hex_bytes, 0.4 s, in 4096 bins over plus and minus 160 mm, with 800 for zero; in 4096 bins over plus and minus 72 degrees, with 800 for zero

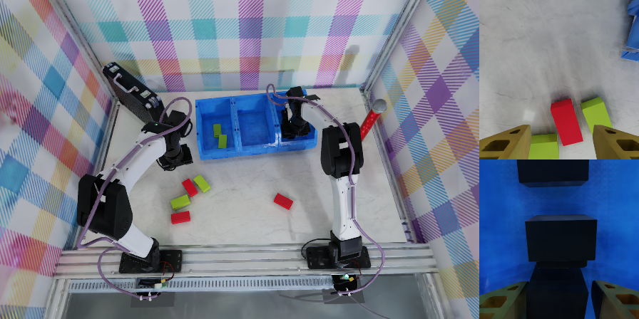R 199 934 641, -2 98 18, 99 0 11, 44. L -226 835 458, -6 98 18, 95 0 31, 45. Camera 957, -1 87 49, 100 2 0

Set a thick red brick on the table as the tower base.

7EE8024AC8168AF7EF873800800800800800800852
